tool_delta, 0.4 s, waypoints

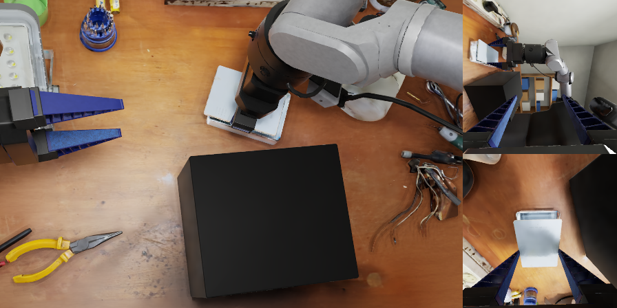R 182 798 283, 0 100 0, -26 0 -96, 81. L -6 575 170, 97 1 23, 0 -100 1, 98. Camera 847, 20 95 23, 98 -20 0

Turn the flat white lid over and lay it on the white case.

R508501506500500500489 L500500500500500500501
